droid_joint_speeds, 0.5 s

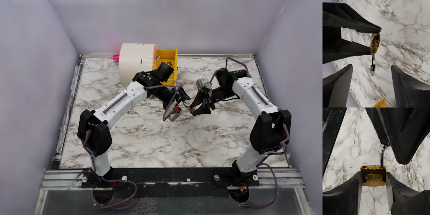R joints 12 98 82 -77 -67 -88, 263 -103 198, -21 90 -38, 98 19 -8, 37. L joints -40 104 97 -55 48 108, 277 -57 221, -22 -77 -60, -41 63 -66, 60. Camera -154 49 962, 49 -1 -87, -1 -100 0

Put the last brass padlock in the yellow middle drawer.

[0.00, 0.01, 0.01, -0.02, 0.00, -0.01, 1.00, 0.00, 0.00, 0.00, -0.01, 0.00, 0.00, 1.00]
